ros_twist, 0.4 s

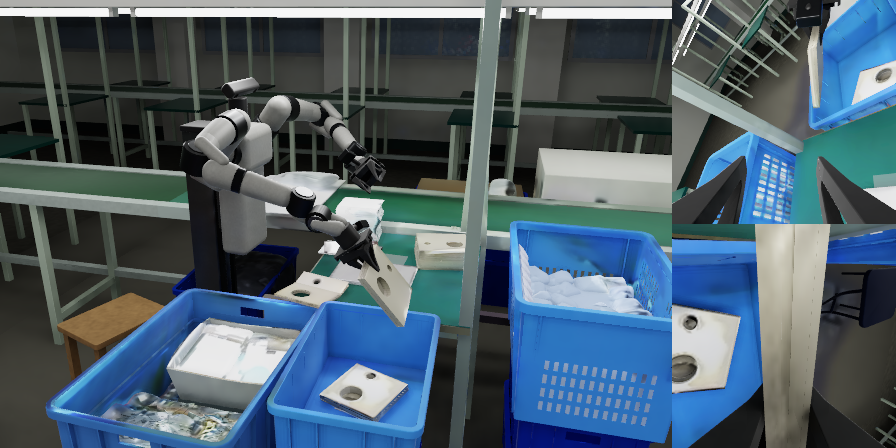R 533 -346 192, 60 16 -79, 80 0 61, 16. L 427 10 304, 48 -85 -21, -63 -17 -75, 45. Camera 898 -1663 812, -31 89 -34, 94 33 0

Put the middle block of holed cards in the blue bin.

right_twist: {linear: {x: -0.001, y: -0.055, z: -0.001}, angular: {x: -0.10, y: 0.03, z: -0.16}}
right_gripper: {position: 0.000}
left_twist: {linear: {x: 0.000, y: 0.000, z: 0.001}, angular: {x: 0.00, y: 0.00, z: 0.00}}
left_gripper: {position: 0.045}
